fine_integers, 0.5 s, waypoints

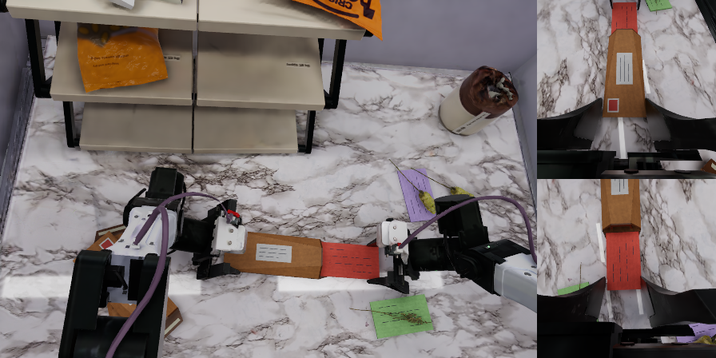R 290 -126 28, 8 77 -64, 99 -11 0, 67. L 315 138 18, -9 -91 -40, -99 10 0, 80. Camera 144 210 858, 35 -15 -92, -3 -99 15
29014,-12609,2779,-18060,-16116,-8436,6715,31500,13837,1839,14154,-15663,9244,7951

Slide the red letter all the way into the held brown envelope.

29116,-11261,2379,-18163,-16059,-8375,5626,32096,13772,1840,14193,-15914,9338,6670
